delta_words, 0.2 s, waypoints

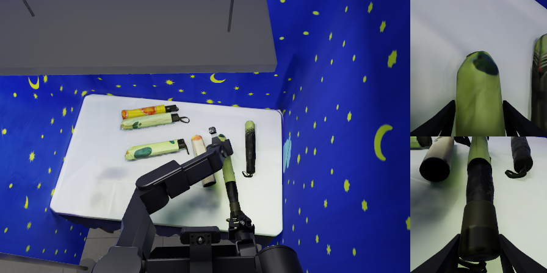R 148 1256 260, -14 43 89, 99 0 15, 43. L 98 1249 562, 23 79 56, 92 -37 14, 53. Camera 1287, 1 90 44, 100 -1 0

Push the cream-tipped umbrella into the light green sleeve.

R left 7 down 3 away 33 tipaway 0 close 43 L right 0 close 5
